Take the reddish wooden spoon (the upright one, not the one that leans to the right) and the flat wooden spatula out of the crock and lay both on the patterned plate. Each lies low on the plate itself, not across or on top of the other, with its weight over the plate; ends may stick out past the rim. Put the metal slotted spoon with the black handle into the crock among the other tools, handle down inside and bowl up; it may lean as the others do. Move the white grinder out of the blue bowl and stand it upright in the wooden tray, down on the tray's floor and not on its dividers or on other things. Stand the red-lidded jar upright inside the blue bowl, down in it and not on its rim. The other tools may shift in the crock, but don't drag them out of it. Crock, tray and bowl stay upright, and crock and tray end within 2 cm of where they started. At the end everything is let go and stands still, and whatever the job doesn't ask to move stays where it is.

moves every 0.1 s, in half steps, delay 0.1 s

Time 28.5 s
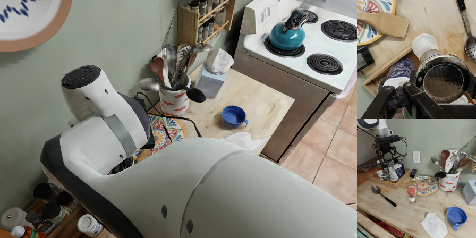C554 R459662321501600499527499404065e539561239

R449506491501506504490
R468494503501506504490
R480488511501506504490
R485484514500506502490
R487482513502506502490
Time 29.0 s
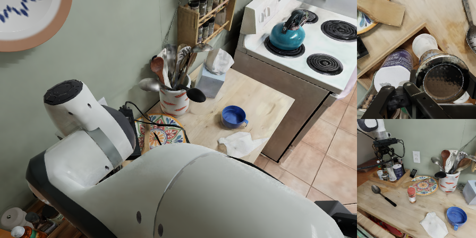C554 R454665319501600499526499404065e536561241

R487482513502506502490
R487482513
R488484511
R490488508
R495496505
hold
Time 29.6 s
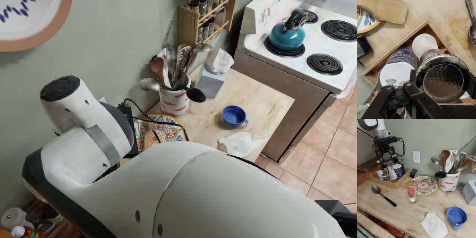C554 R452663320500600501524501403065e536561241

R504502501
R506502499
R506500499
R504498499
R504498499
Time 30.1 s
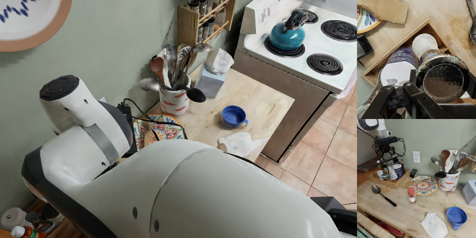C554 R452663320500600500524500403065e535561242

R501508496
R500518492
R498534490
R498550490
R499564494
R498574498
R498570500
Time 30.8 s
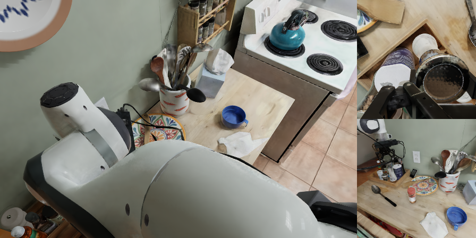C554 R451670319502600499524498403065e533562244

R500562500
R500548500
R500538500
R500526500503500505490
R500516498503500505490
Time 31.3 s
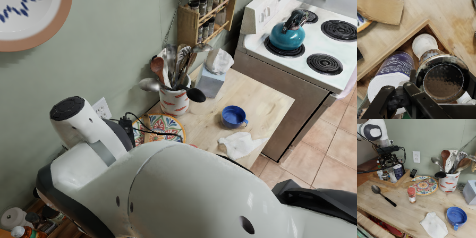C554 R451679319502600498524498403065e530562247

R500510498
R502508498
R502508498
R502508498
R502506498
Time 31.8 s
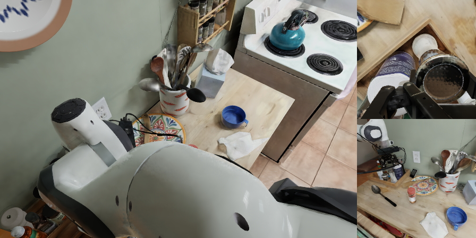C554 R451680320501600499524499403065e530562247

R503502495
R503502495
R501502496
R502502498
hold
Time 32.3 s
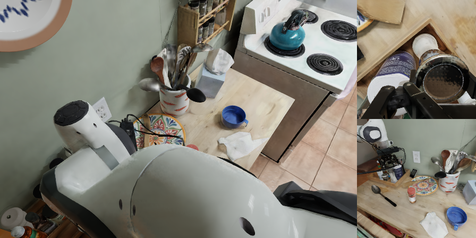C554 R451680319500600500524500403065e531562246

hold
hold
hold
hold
hold
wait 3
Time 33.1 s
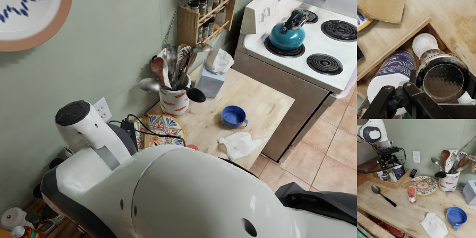C554 R451680319499600500524500403065e531562246

hold
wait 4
R500502500500500498523
R500502500500500498523
R500502500500500498523
R500502500500500498517
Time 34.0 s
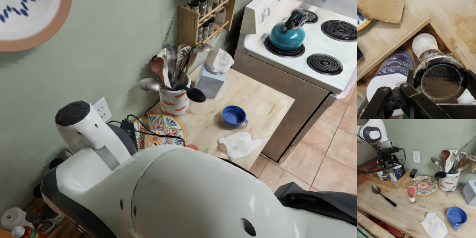C554 R451680319500600500524500403080e531562246

R500498502500500500507
R500496502
R500496502
R500496502
R498496502
R498496502
R498496502
R498496500
R500496500
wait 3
R500482500
R500468500
R504434501
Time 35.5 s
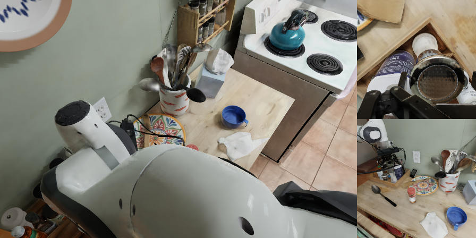C554 R451679319499600500524500403088e532562245

R510406500500502498500
R545412519500516498500
R580430536500528498500
R621466557500546498500
R648492570499556496500
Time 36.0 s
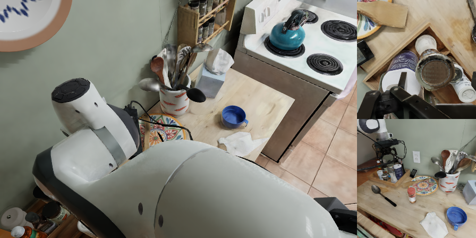C554 R458664324498600500515500401088e537561241

R662518575499564496500
R666534574499566496500
R663546571501568496500
R656552574503570495500
R645556574503568495500
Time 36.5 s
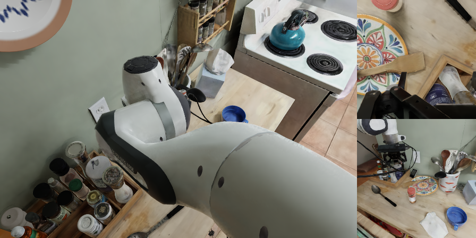C554 R489668340498600498475498403088e541561241

R637558574503564495500
R616556569503556495500
R597552560503548495500
R568542547503536493500
R545532535503526493500
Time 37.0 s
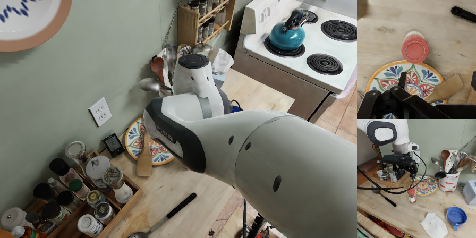C554 R511675351498600498445498417088e541561245

R522522526503516495500
R511514520503510495500
R506510517503508495500
R503510516503506495500
R503510516503506495500
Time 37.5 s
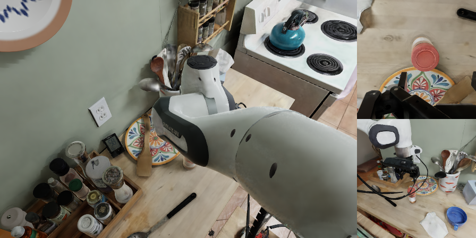C554 R514676352498600499440498420088e541562247

R505510515503506495500
R505510513503504495500
R504508509
R501504506
hold
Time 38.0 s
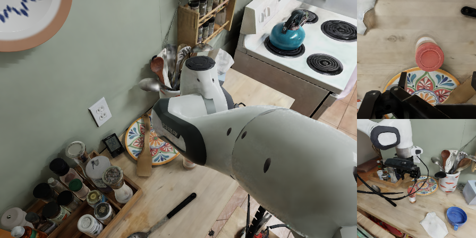C554 R514678354500600500438500421088e540562248

hold
hold
hold
hold
hold
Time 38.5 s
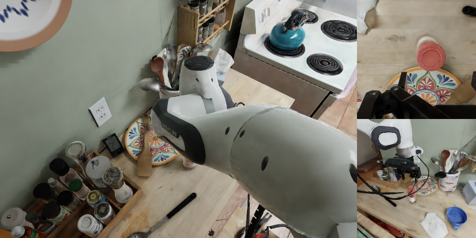C554 R514678354500600500439500421088e540562249

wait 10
R502512498
R502526498
R503552497
R504576499
R502586502
R500588502
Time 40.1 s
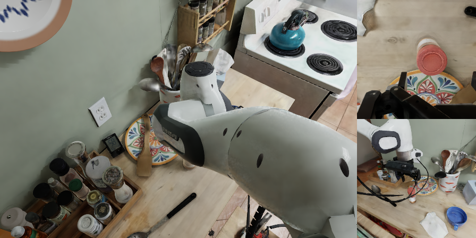C554 R515684354501600501438501421088e539562251

R499580504
R497574505
R497566505
R497564503
R497556503
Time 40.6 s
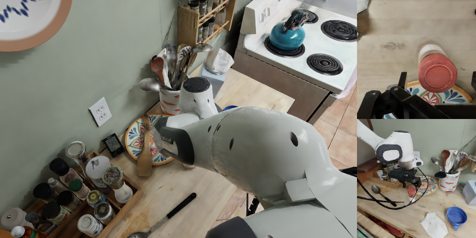C554 R515696354502600501438502422088e535564257

R496550501
R496536501
R496524501
R496516501499498504460
R496514501499498504460
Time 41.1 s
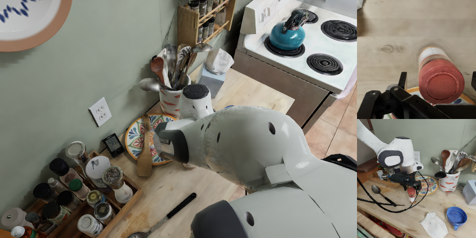C554 R515701354502600500438502421085e533565261

R496512501499498504460
R496512501499498504460
R498512502499500504460
R500510502498500502460
R500510500498500500460
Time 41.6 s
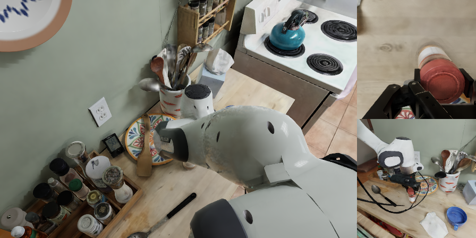C554 R515701354500600500439500421055e533565261

R498510500500500500460
R498510500
R498510500
R502496502
R505484505
R515450511
R522416516
R537390527
R550376532
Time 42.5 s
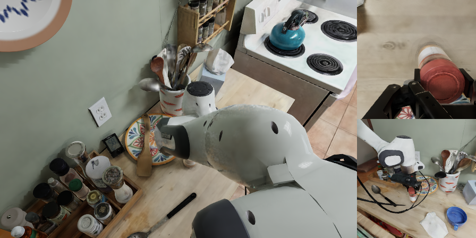C554 R516696357499600501438500421055e534564260

R573388543
R590408554
R612438572497498495490
R626460589495498495490
R630478607495500495490
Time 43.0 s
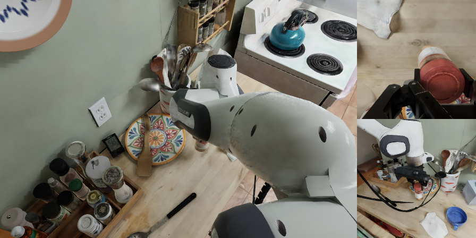C554 R531682368498600503438501421055e537565261

R625490622493500495490
R616496634493500495490
R607500642493498495490
R595500643493498497490
R588500638493498497490
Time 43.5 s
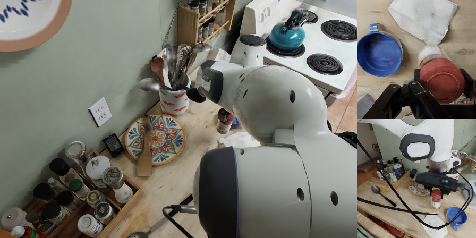C554 R554683389500600503438502421055e535572277

R572498621494500499490
R560494606494500499490
R540490577494500501490
R525486558494500501490
R512482534494500501490
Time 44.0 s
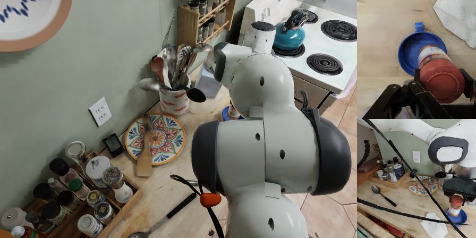C554 R565686407501600502438502421055e535583293

R504478520495500503490
R500476508
R498476502
R500476500
R500476498
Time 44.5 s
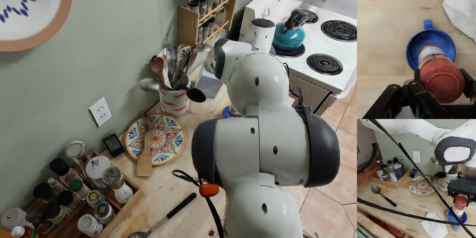C554 R566686409501600501439502421055e536586297

R500480498
R500486498
R500494498
hold
hold
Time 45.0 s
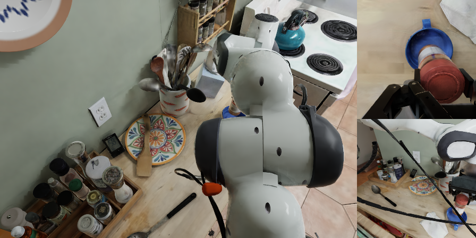C554 R566683409499600500439499421055e537586297

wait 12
R502514498
R501526496
R502548498
R502566502
R499570506
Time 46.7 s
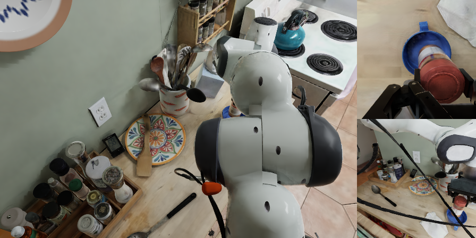C554 R566688408500600498438498422055e537587298

R498566511
R498556511
R499546513506498501490
R499534513507500503490
R497528513507500503490
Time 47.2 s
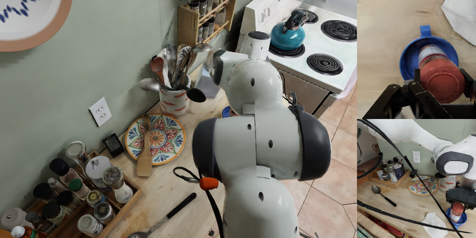C554 R566699407502600497438499421055e536590300

R497516513507500505490
R496508511507500505490
R494506511507500505490
R494506511507500505490
R494506511507500505490
R494506511505500505490
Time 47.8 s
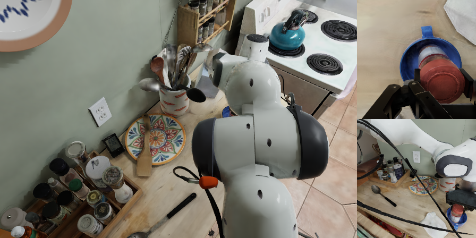C554 R566700408502600498438499421055e536591301

R495506507505498503490
R497506505
R497506503
R496504499
R498504498
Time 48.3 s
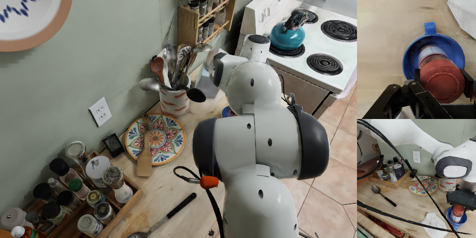C554 R566700409501600500438500421055e536591301

R498504498
R498504498
R497504497500500502533
R497504497500500502533
R497504497498500500533
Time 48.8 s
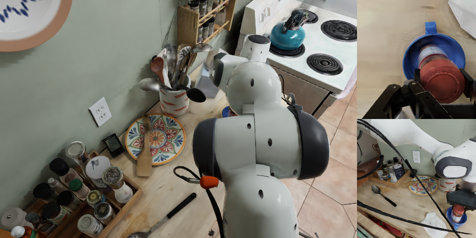C554 R566701409500600500439500421062e536591301

R500500498498500500526
R502494502500500500517
R505492503500500500508
R505492503
R505492503
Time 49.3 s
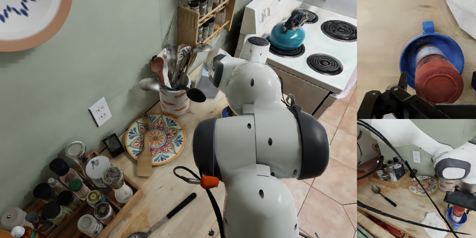C554 R565702408500600500439500421088e536591301

R503492503
R500494502
R500496500
hold
hold
